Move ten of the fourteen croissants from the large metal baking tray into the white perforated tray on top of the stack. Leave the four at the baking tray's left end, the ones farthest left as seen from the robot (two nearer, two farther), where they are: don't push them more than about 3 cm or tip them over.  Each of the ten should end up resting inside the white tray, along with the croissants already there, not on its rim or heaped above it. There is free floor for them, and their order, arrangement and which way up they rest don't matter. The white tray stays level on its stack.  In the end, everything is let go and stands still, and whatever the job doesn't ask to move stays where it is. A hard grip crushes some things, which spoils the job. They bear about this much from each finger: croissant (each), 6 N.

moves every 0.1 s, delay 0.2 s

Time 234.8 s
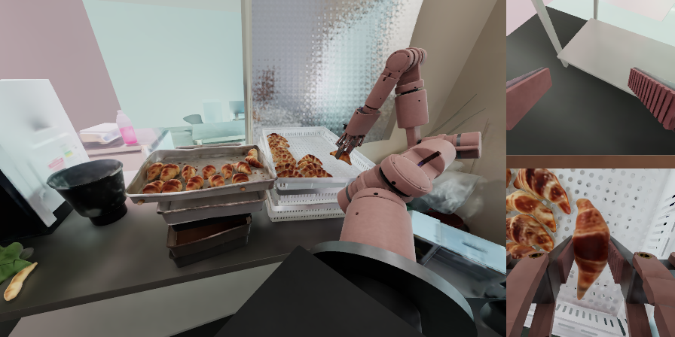C529 R590577406491595528595500530033e624551366 L317689256446568550569502573081e405631165 E456529

hold
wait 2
R500506500
R500512500
R500511500
R500511500e511497482
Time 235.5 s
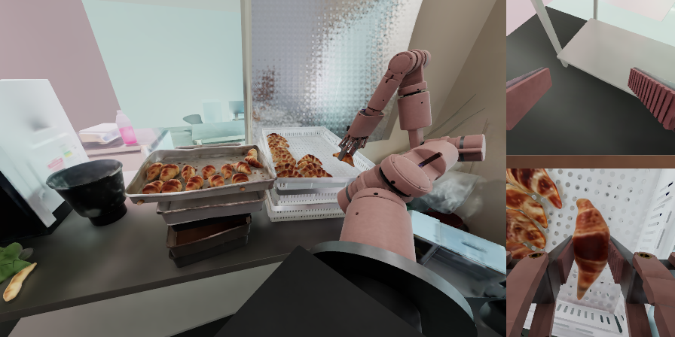C529 R591579406492596528596500528033e626552364 L317689256446568550569502573081e405631165 E456529

R500513500e514496478
R503513498
R501511499
R500511499
R500510499e507497486
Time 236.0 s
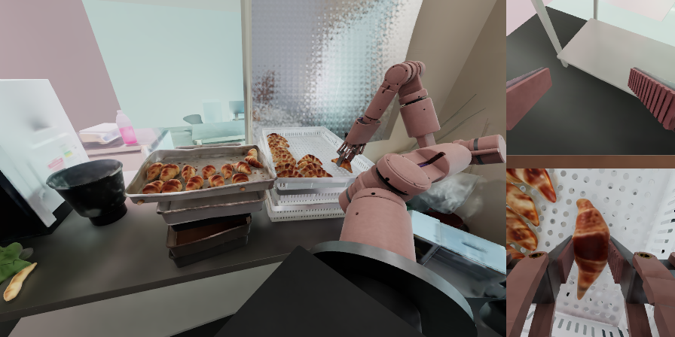C529 R591585406492596528596500528033e630553357 L317689256446568550569502573081e405631165 E456529

R500507500e507494486
R502504499499500499518
R501500500500500500518
R500499500500500500511
hold
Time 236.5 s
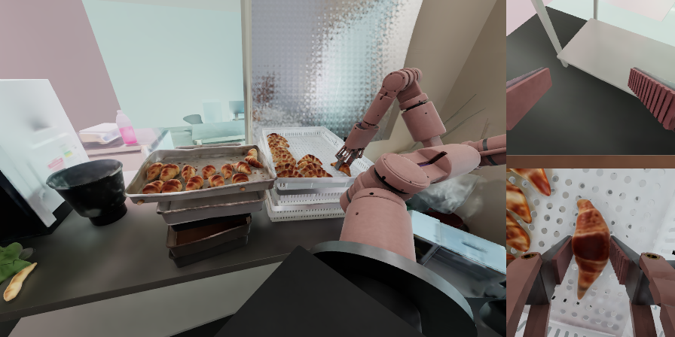C529 R591589406492596528596500528043e632553353 L317689256446568550569502573081e405631165 E456529

R500493500e501491497
R500488500e500486498
R501487500
R500486500500500500505
R500486500500500500505
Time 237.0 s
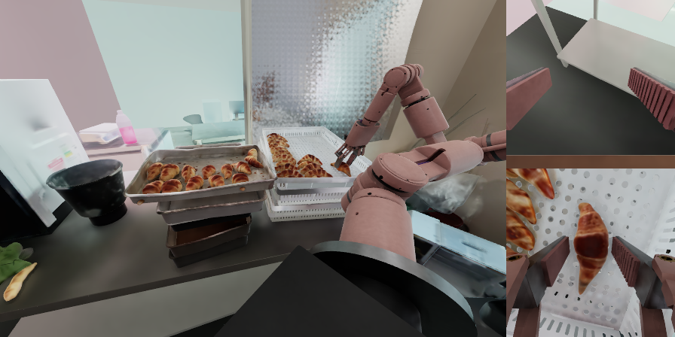C529 R591586406492596528596500528049e632550353 L317689256446568550569502573081e405631165 E456529

R500487500
R499493501e501490496
Re502493494
R502500499
hold
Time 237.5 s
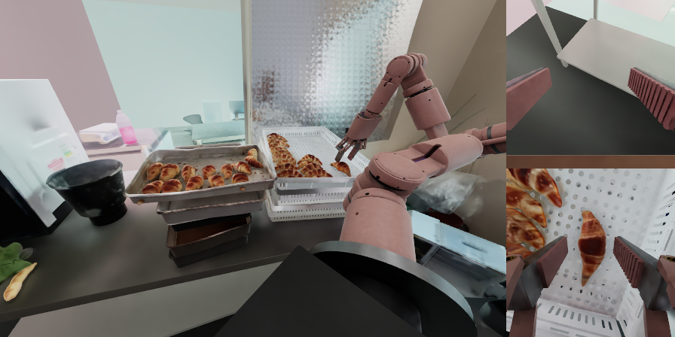C529 R591580406492596528596500529053e631545355 L317689256446568550569502573081e405631165 E456529

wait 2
R498500501e499500502
R493498506500501500500e495498509
R486496512500502500500e490496518
R478494517500503500500e484494525
R470492520500504500500e478492531
R462491521500504500500e472491536
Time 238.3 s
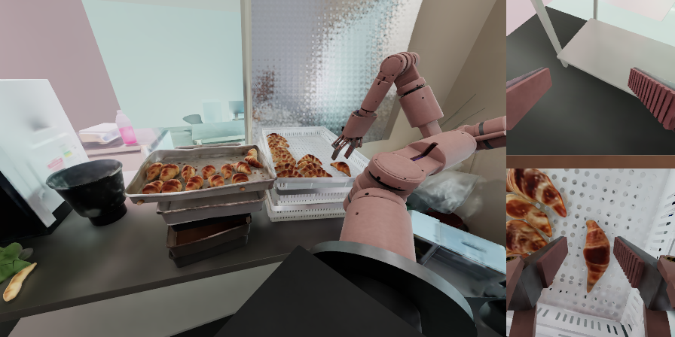C529 R587579410493596528597500526053e628544359 L317689256446568550569502573081e405631165 E456529

R456491521500504500500e465490538
R449490520501505501500e459489538
R443489517501506500500e452488536
R439489513501505500500e446486533
R436490508501505500500e442487528
